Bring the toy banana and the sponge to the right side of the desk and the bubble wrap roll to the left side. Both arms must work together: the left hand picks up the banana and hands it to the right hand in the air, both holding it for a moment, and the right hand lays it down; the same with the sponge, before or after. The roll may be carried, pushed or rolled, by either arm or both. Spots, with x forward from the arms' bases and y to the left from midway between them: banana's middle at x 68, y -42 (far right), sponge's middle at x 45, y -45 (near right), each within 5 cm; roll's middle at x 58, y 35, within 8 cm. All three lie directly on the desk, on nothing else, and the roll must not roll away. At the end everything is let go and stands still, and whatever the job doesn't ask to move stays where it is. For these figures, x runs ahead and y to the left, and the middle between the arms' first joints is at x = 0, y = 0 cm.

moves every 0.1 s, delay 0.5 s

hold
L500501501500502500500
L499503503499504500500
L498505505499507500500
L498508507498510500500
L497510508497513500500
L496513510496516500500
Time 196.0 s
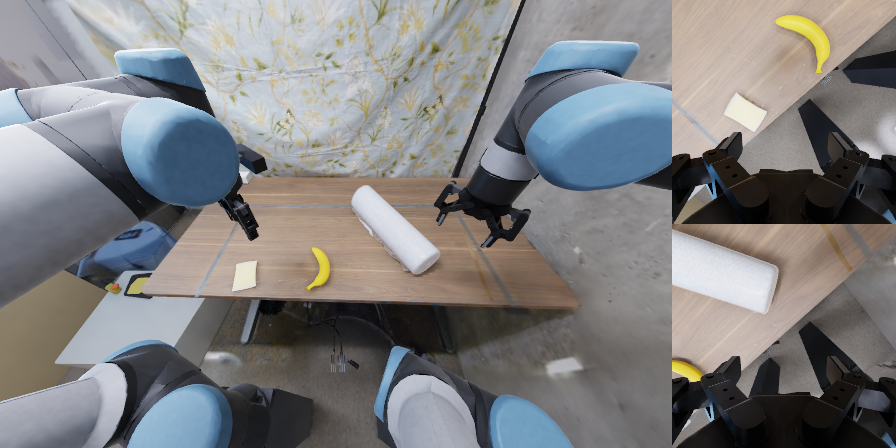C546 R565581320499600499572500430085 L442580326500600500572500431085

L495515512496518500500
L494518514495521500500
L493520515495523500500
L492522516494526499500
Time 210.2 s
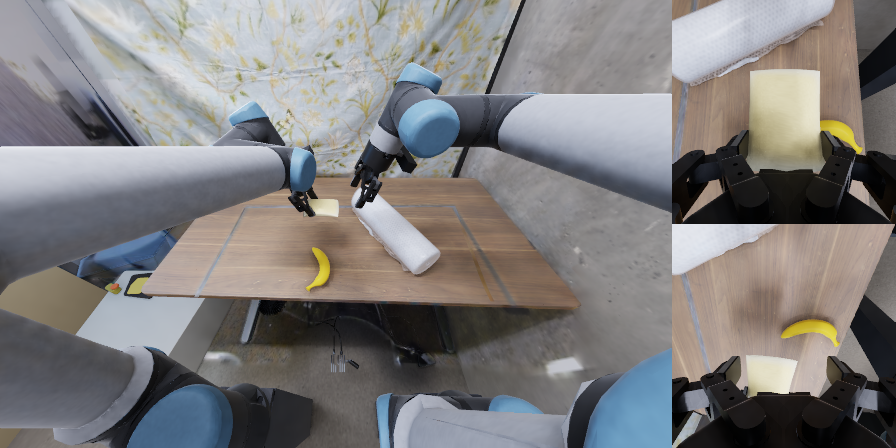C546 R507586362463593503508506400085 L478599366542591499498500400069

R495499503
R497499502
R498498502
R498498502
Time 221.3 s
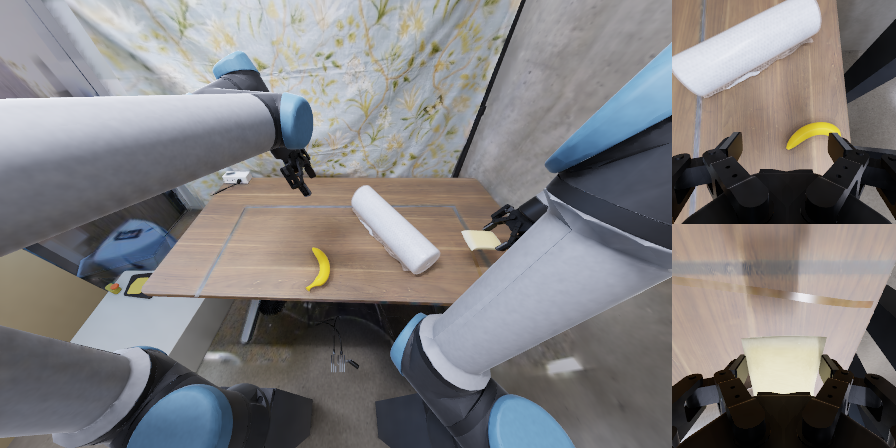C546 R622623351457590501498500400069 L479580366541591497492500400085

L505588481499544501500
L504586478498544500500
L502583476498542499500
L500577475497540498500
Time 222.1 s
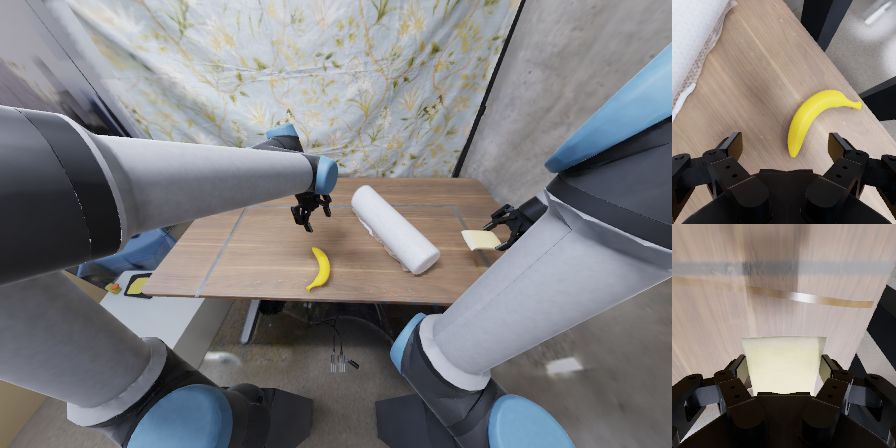C546 R622623351457590501498500400069 L482617361528593475435499424085

L498522490499512498500
L499513495499507499500
L499507498500504499500
L500504499
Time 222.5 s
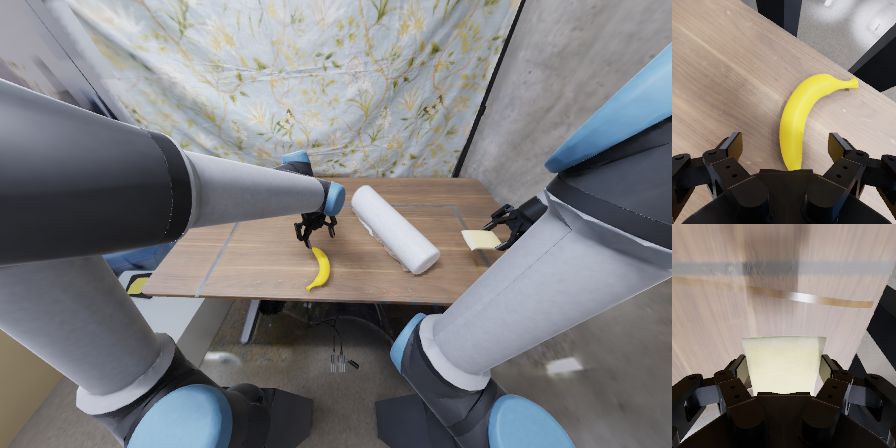C546 R622623351457590501498500400069 L482632355521592466417499445085

hold
hold
hold
hold
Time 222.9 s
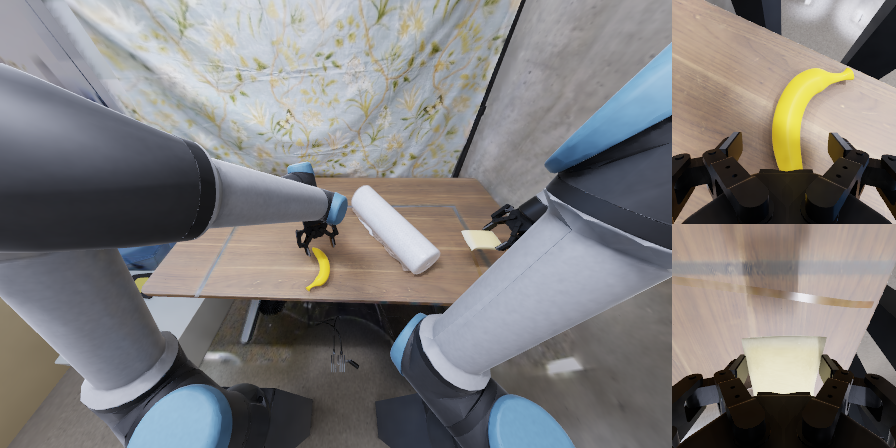C546 R622623351457590501498500400069 L482640352517591462409500458085

hold
hold
R500506500 L499501501500499501480
R500512500 L499503501500499501480
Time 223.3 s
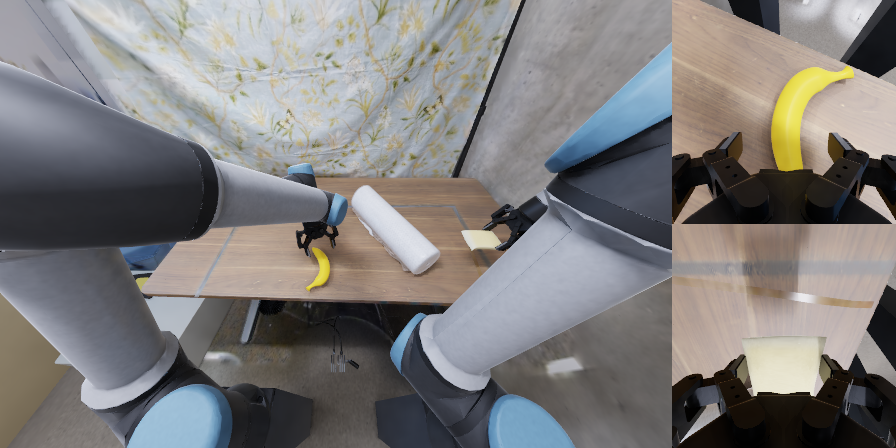C546 R622623351457590501498500400069 L482641351517591461409500460085

R500517500 L498505502500498500480
R500521499 L498507502
R499524499 L498508502500498500490
R499524499 L498508501
R499525498 L498508501
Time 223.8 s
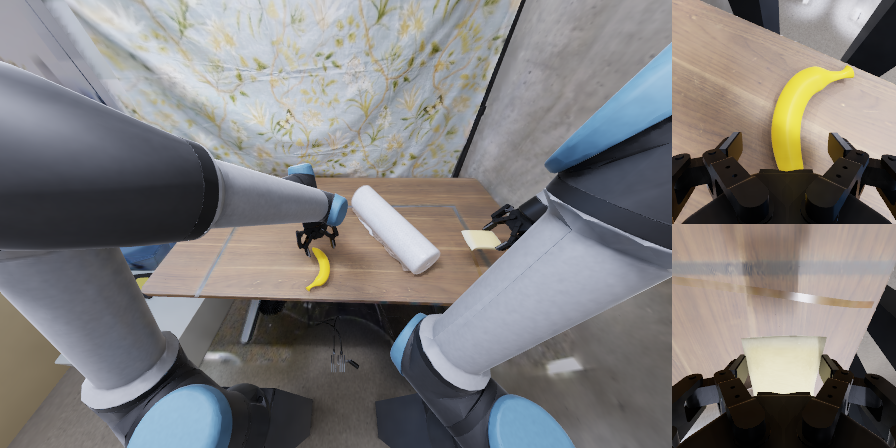C546 R623623351458591501498500400069 L482641351517591462408500460085

R499526498 L498508500
R498526498 L498508500
R498526498 L499508499
R499526498 L499508499
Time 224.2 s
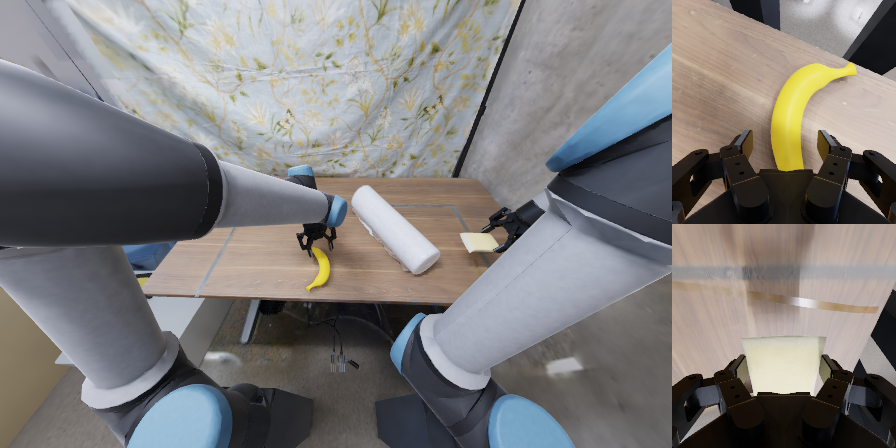C546 R623627351458591501498500400069 L482643352517591462409500459065

R499525498 L500508498499498500500
R499525498 L500507498
R499524498 L501507497
R499523498 L501506497
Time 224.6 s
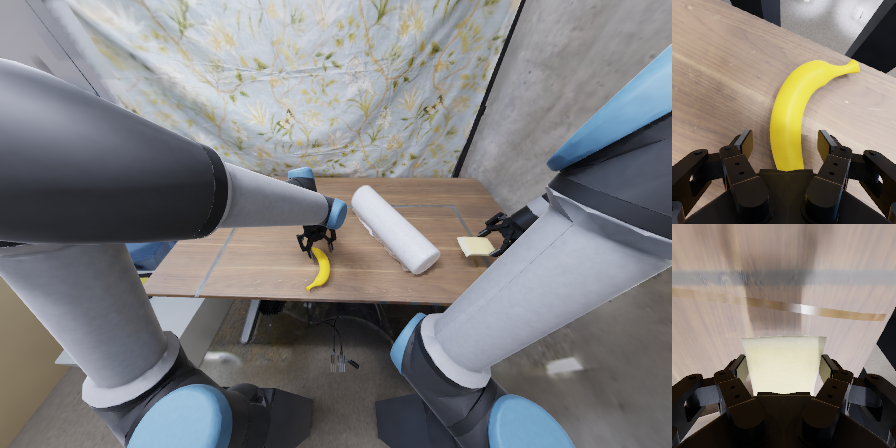C546 R623633351458591501498500400069 L481645352517591462409500459065

R498520498 L501506498
R499519498 L501505498
R499517498 L501505498
R499516498 L501504498
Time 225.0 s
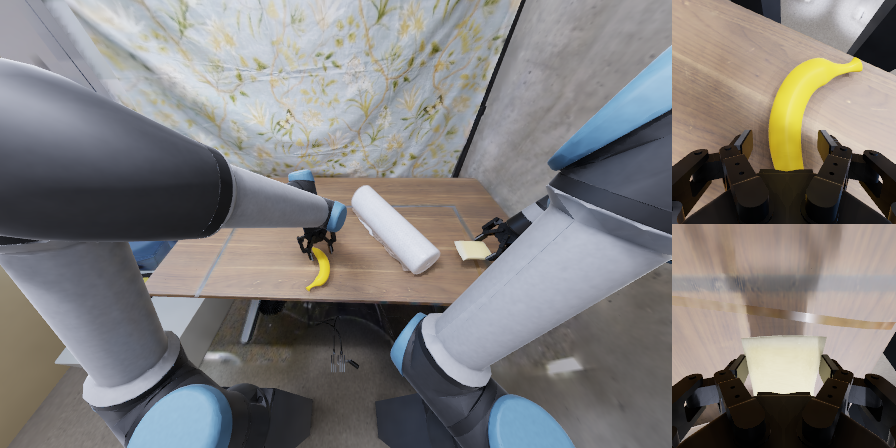C546 R623638351458591501498500400069 L481647351518591462409500458065

R499515498 L501504498
R498513498 L501503498
R498512498 L501503498
R498510498 L501502498
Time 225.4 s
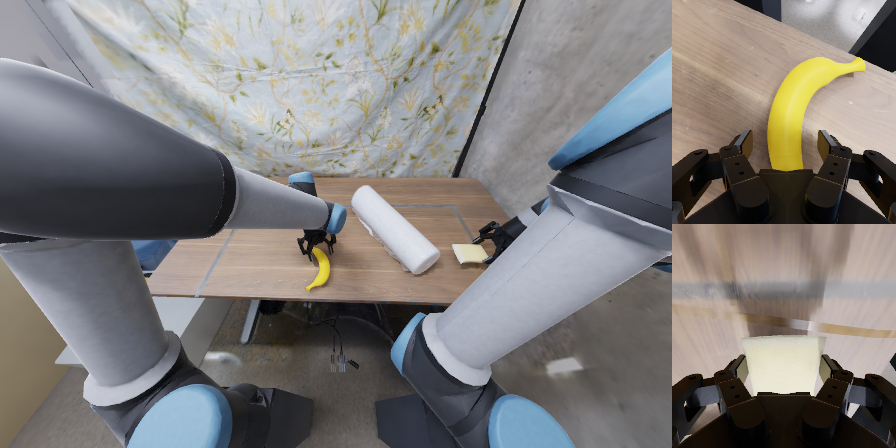C546 R623643351458591501498500400069 L482648351518591462410500457065

R499510498 L501502499
R499509498 L501502499
R499509498 L501502499
R499508498 L501502499
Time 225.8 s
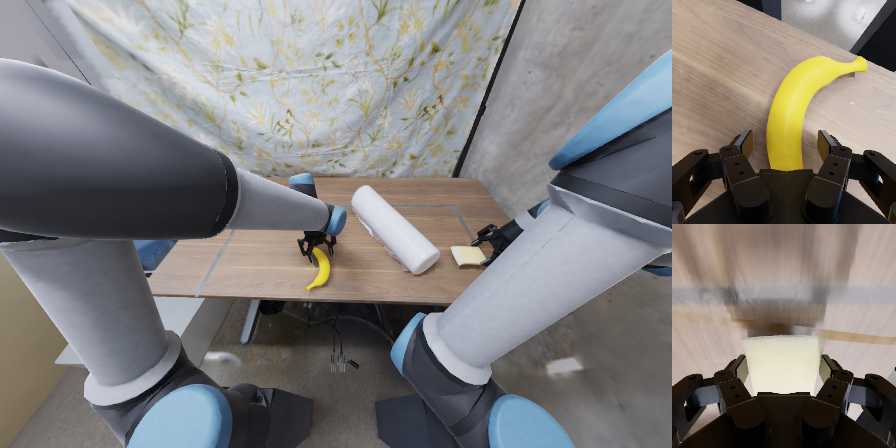C546 R623646351458591501498500400069 L482649351518591462410500457065

R498508498 L501502499
R498507498 L501502499
R498507498 L501501499
R499507498 L501501499
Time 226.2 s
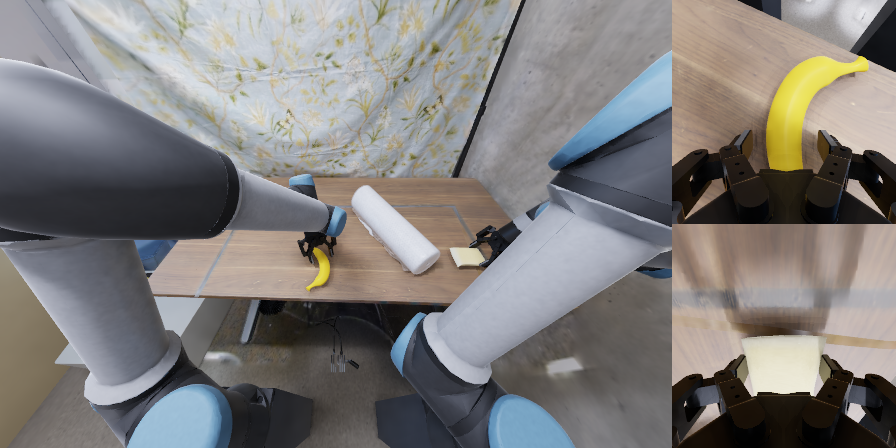C546 R623648351458591501498500400069 L482650350518591462410500457065

R499506498
R499506498 L501501499
R498506498
R498506498 L501501499
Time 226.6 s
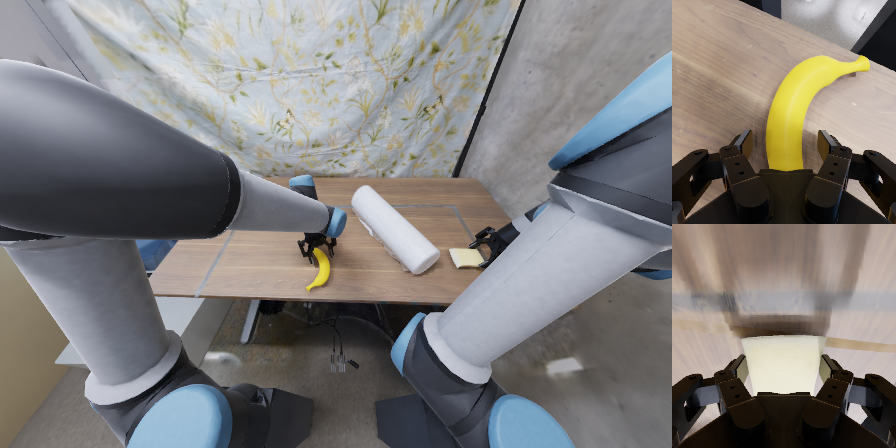C546 R623649351458591501498500400069 L482650350518591462410500457065

R498506498
R498506498 L500501499
R499506498 L500501500
R499506498 L500501500
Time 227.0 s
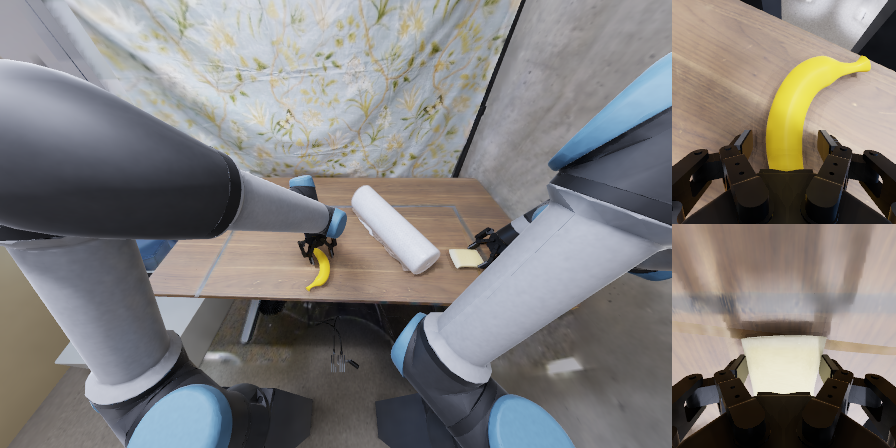C546 R623650351458591501498500400069 L482650350518591462410500457065

R499505498
R498504498
R498503498
R498502498
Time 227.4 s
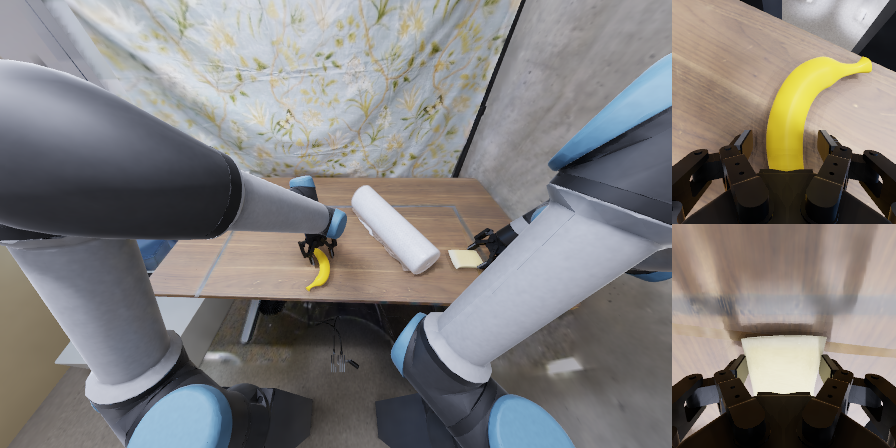C546 R623651351458591501498500400069 L482651350518590461410500457065

R499502498
hold
hold
hold
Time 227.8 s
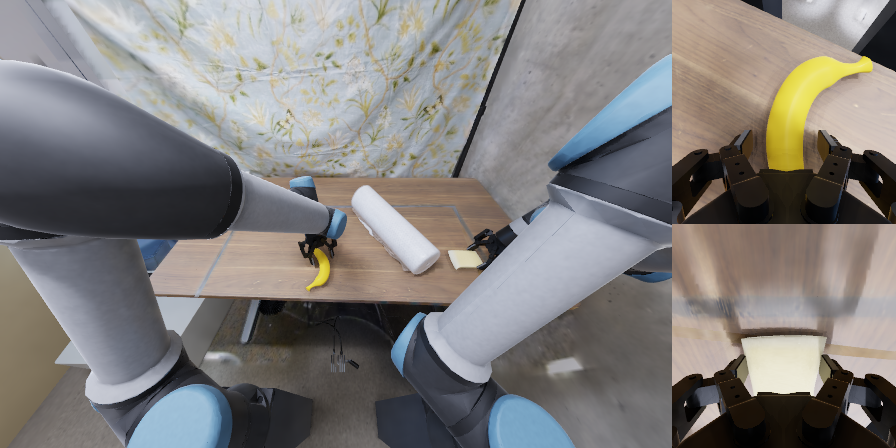C546 R623652351458591501498500400069 L482651350518590461410500457065

hold
R500500500500500500516 L500500500500500500460
R500500500500500500516 L500500500500500500460
R500499500500500500516 L500500500500500500460
R500499500500500500516
R500499500500500500514 L500499500500500500460
L500499500500500500461
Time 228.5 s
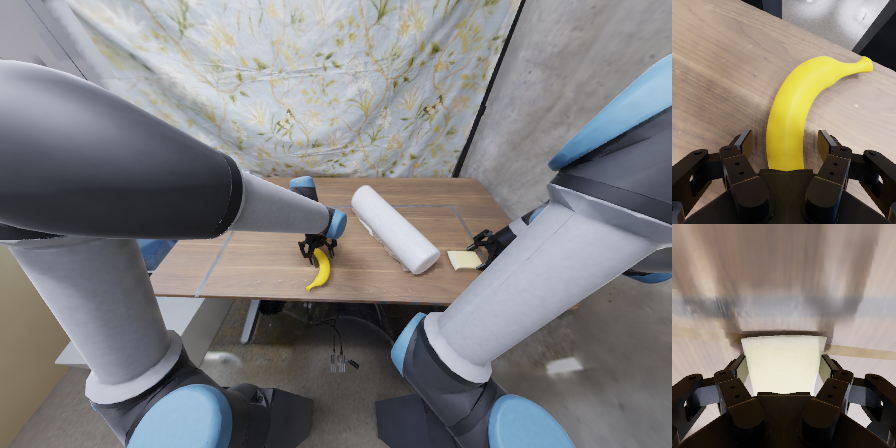C546 R622653351458591501498500400069 L482651350518590461410500457065

L500498500500500500467
R500498500 L500498500500500500467
R505488500 L501490500500500500467
R510478500 L501482501500499500490
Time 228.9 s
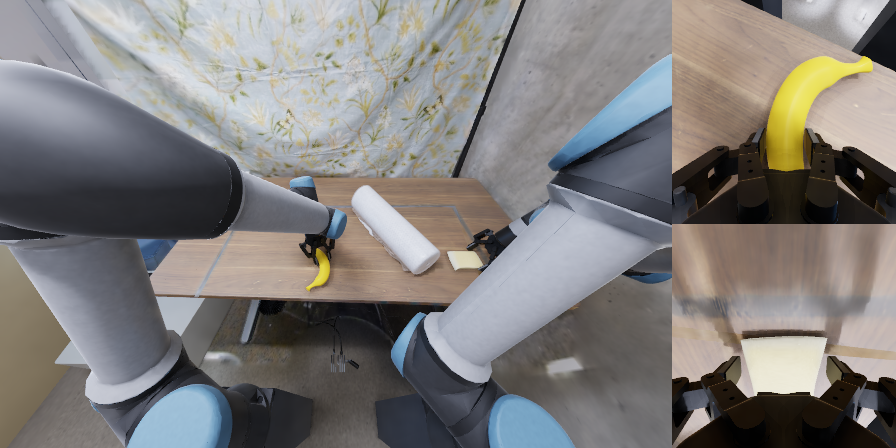C546 R622653351458591501498500400085 L482651350518590461410500457040

R501461502500501500500 L505468503501495500490
R490447504500502499500 L509457505501491500490
R472440507500504499500 L515451507501484500490
R457437510500505499500 L520448509501479500490
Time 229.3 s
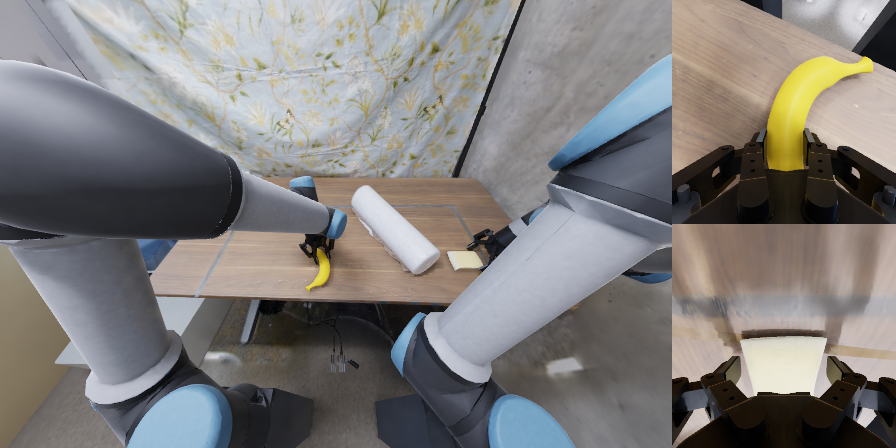C546 R622653351457590501498500400085 L482651350518590461410500457033

R447438512501506499500 L524448511500475500490
R442440512501506499500 L527449513500472499490
R439442511501506500500 L528451514500470499490
R438443511500506500500 L529451514501469499490
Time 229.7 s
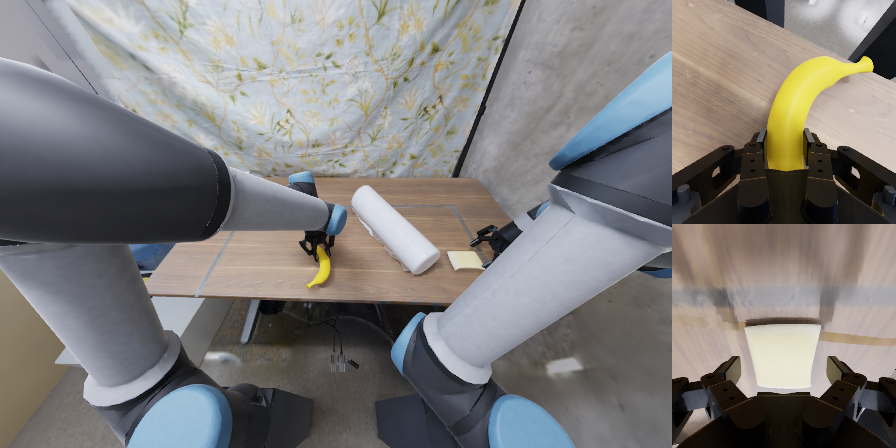C546 R623647351457590501498500400085 L483647350519590462411499455033

R437444511500506500500 L530452515501469499490
R437444511500506500500 L530452515501469499490
R437444510500506500500 L530452515501469499490
R437444510500506500500 L530452515501468499490
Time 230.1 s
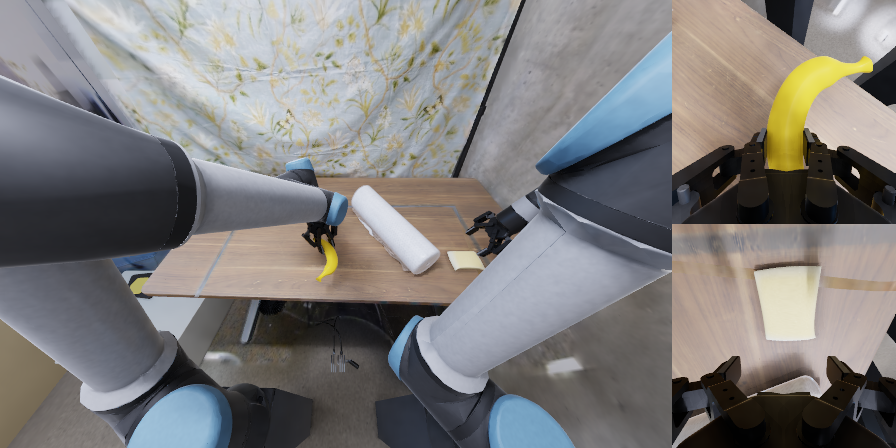C546 R611631353458591503493500400085 L488634352526591466422499438033

R438444511500506500500 L530451515501468499490
R438443511501506499500 L530451514501468499490
R438443512501506499500 L530451514501468499490
R438442512501506499500 L530451514501468499490
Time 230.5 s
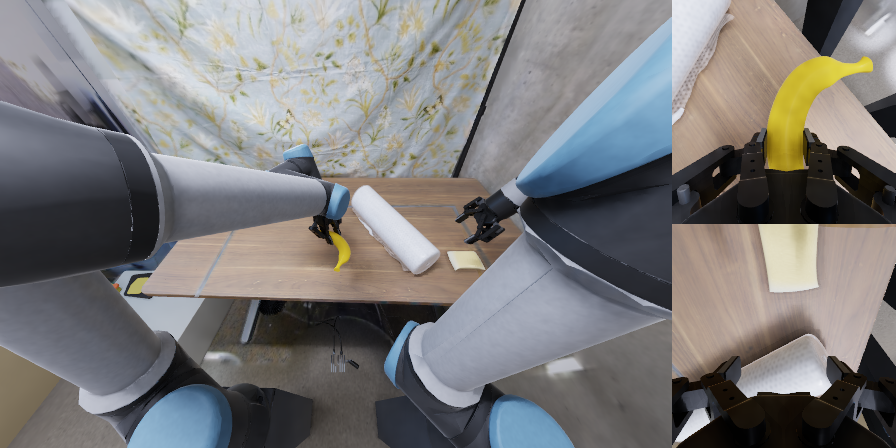C546 R596617356458590505488500401085 L495624355533591474440499420033

R438442512501506500500 L529451515501469499490
R438442511501506500500 L529452515501469499490
R438442511501506500500 L529452515501469499490
R438442511501506500500 L529451515501468499490
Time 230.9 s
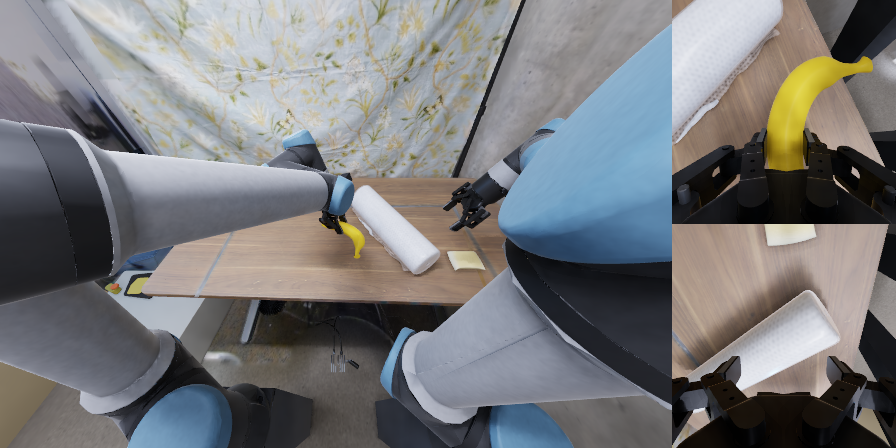C546 R583606358458590506483499401085 L501615358538591483461499408033

R438442511501506500500 L529451515501468499490
R438442511501506500500 L529451514501468499490
R443447510501505500500 L526455513501471499490
R449453509501504500500 L523459511501474499490
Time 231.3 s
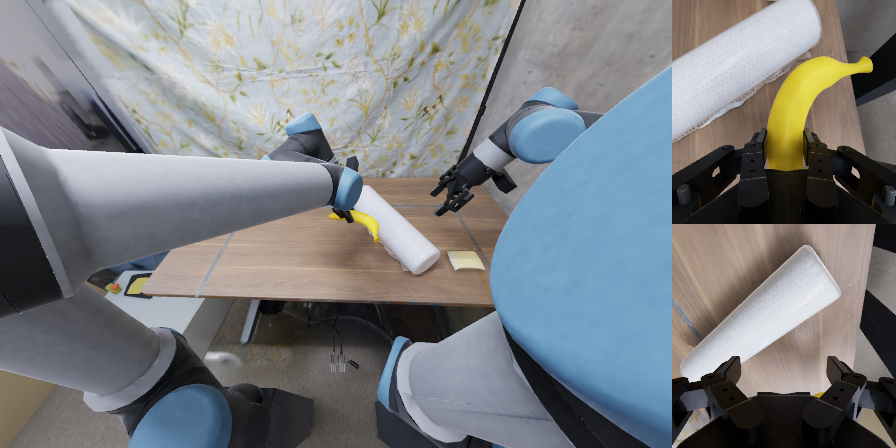C546 R566592361458591509477499403085 L509603362541591495489499401033

R463465506501503499500 L517469508501482499490
R476476504 L511478506500488499490
R486485502 L506486503500494499490
R493491502 L503490502500497499490
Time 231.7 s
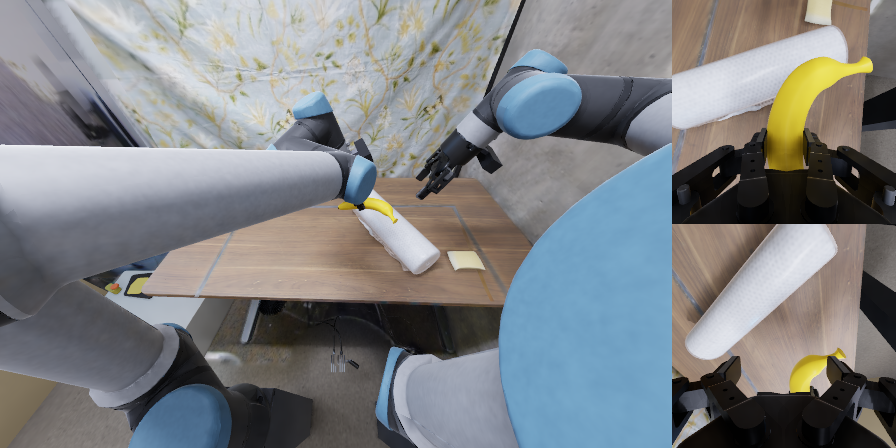C546 R552579363459590511473499404085 L515593365541591506516500401033

R497494501 L501493501
R499496501 L501494501
R500498500 L500495500
L500497500
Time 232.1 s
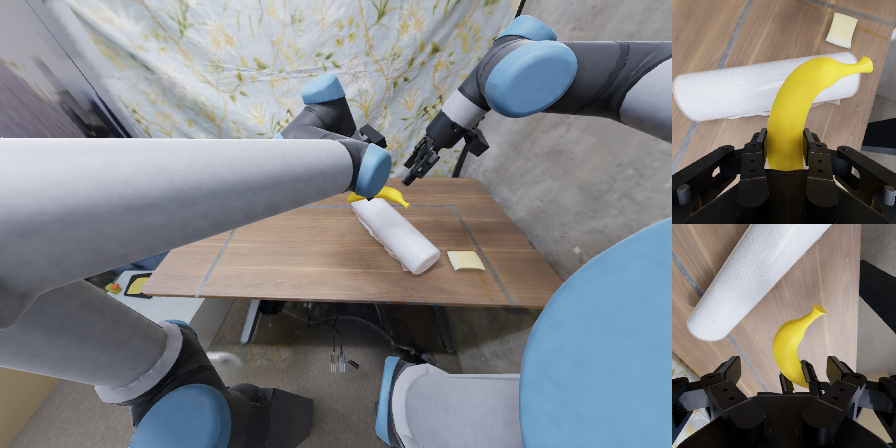C546 R543571365459591512470500405085 L520586367540591513531500405033

hold
hold
hold
hold
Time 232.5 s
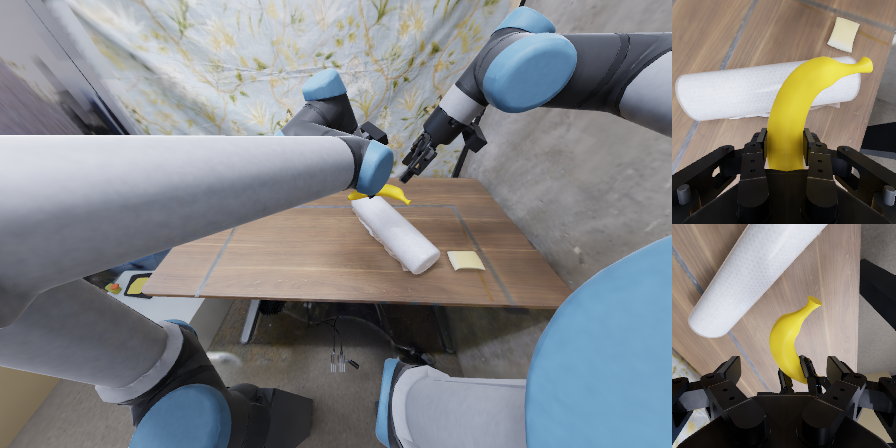C546 R541568365460591513469500405085 L520584367540591514534499406033

hold
hold
hold
L504492498
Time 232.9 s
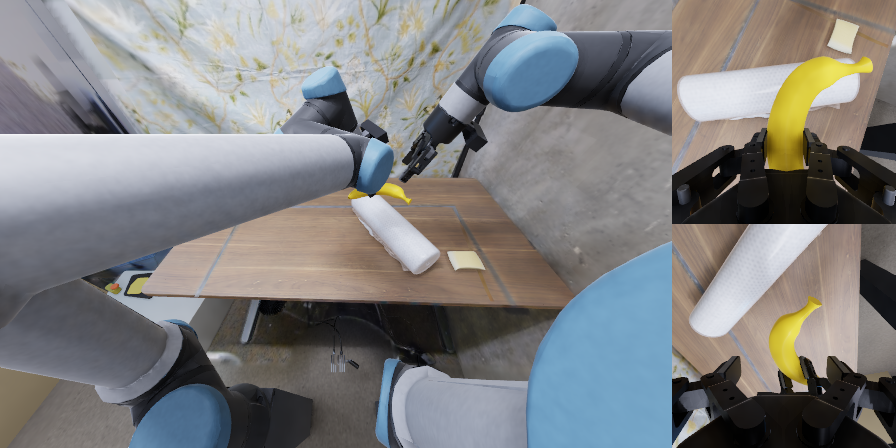C546 R541568365460591513469501405085 L520584367540591514534500406033

L507482497
L511473495
L514467494
L515463494
L516462494
L514466495
L513470496
L509479497
L506486498
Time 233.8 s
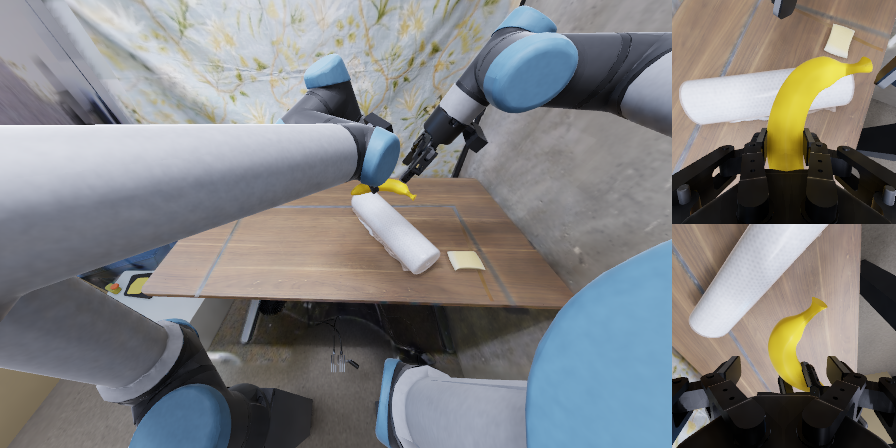C546 R541568365460591513469501405085 L522579367540591514534500406033

L503491499
L501495500
L501497500
L500498500
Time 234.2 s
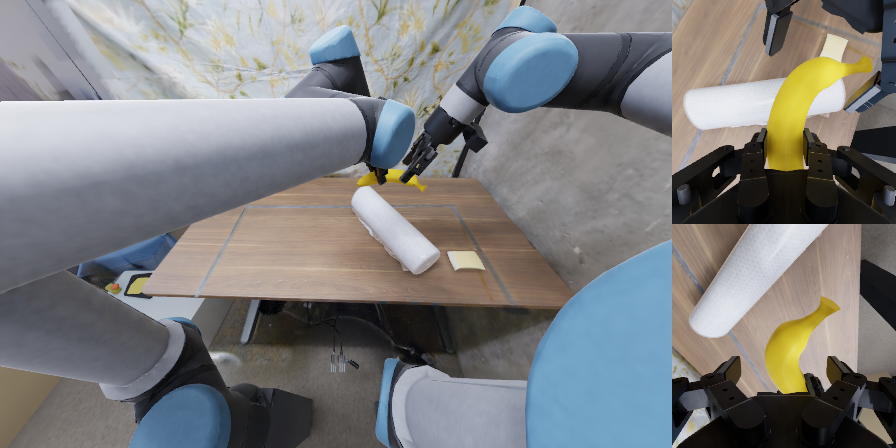C546 R541568365460591513469501405085 L526570365540591514534500406033

hold
hold
hold
hold
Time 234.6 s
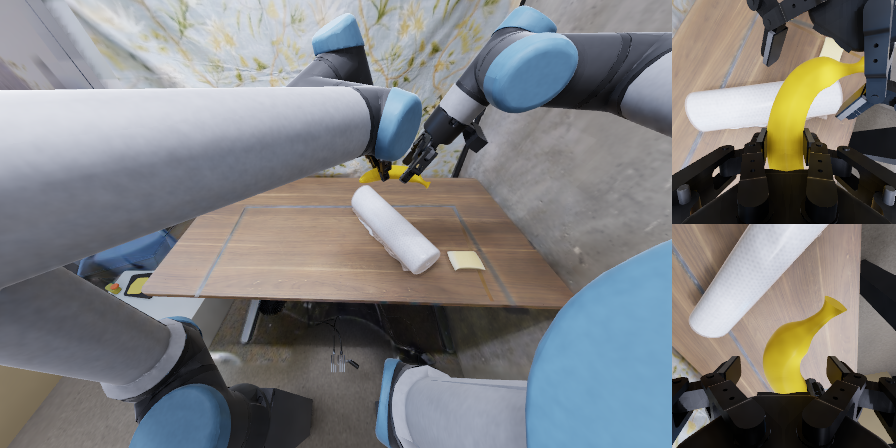C546 R541568365460591513469501405085 L527568365540591514534500406033

hold
R500500501500500500460
R500500501500500500460
R500500500500500500460
R500499500
R500499500500500500460
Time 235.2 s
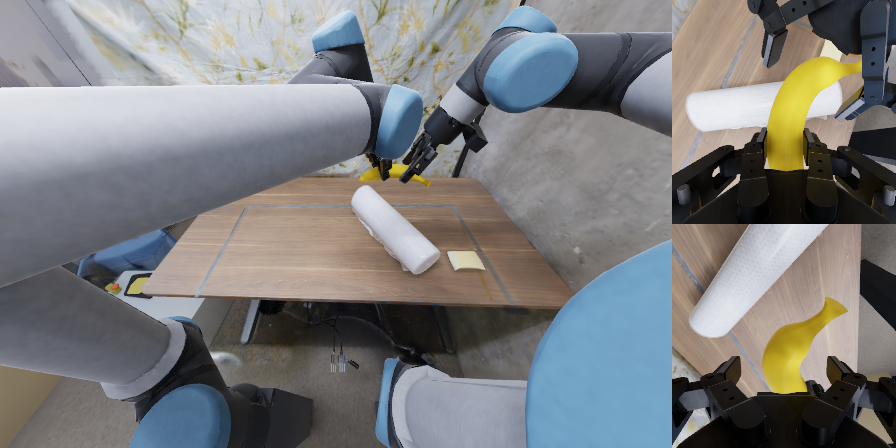C546 R541568365460591513469501405085 L527567365540591514534500406033

R500499500500500500460
R500499500500500500460
R500499500500500500460
R499500500500500501464
